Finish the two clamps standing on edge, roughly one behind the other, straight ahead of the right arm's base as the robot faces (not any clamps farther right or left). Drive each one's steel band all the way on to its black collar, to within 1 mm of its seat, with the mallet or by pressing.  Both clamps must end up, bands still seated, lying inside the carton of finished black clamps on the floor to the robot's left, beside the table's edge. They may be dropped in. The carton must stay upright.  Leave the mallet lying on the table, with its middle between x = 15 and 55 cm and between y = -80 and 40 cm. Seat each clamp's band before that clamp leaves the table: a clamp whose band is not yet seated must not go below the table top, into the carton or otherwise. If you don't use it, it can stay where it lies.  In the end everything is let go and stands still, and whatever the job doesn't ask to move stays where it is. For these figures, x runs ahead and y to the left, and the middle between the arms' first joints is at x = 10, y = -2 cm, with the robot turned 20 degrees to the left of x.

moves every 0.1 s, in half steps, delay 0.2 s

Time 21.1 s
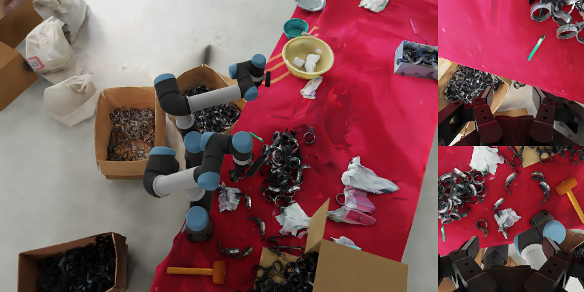C562 R524851402504600499439501421085 L554919554498600500485500401055

L651564290501554502500
L637572261501558504500
L615578235501560504500
L587582215503560503500
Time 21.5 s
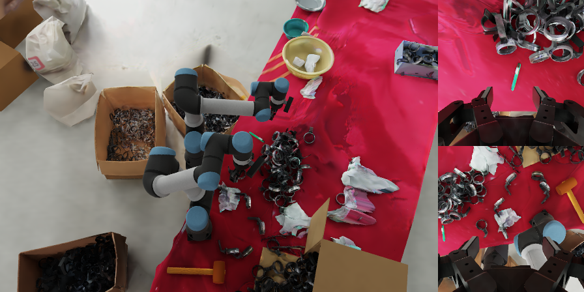C562 R524851402504600499439501421085 L581930521497600501455500411055

L548554310503538501500
L526556302503538501500
L507564277501544502500
L502558300501540502500
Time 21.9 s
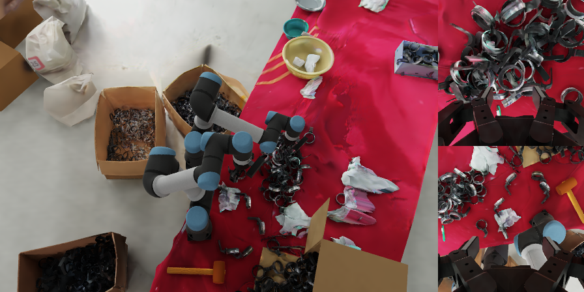C562 R524851402504600499439501421085 L595942478496600504429500429055

L483558305502538499500
L461564291502540499500
L461558310502536499500
L446556326503534501500
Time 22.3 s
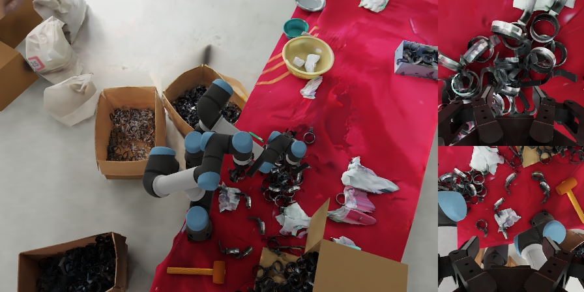C562 R524851402504600499439501421085 L593953443496600506414500449055

L430560323503534501500
L395580272503546501500
L389572304502540499500
L393562338502536499500
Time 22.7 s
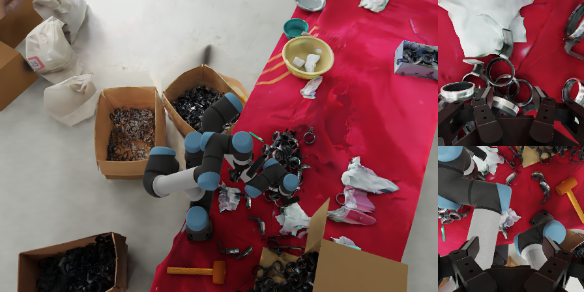C562 R524851402504600499439501421085 L582965408497600508404500471055

L407550374502528499500
L427538407500522500500
L455524444500512500500
L480512473
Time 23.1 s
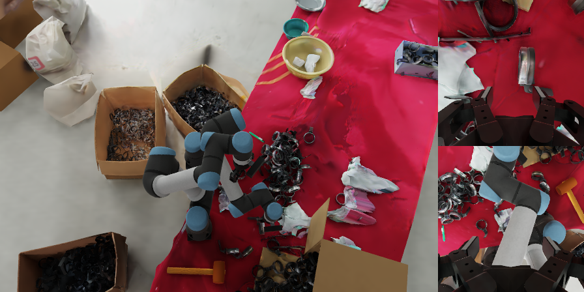C562 R524851402504600499439501421085 L563975380499599510400500492055

L497506492
L501502497
hold
hold
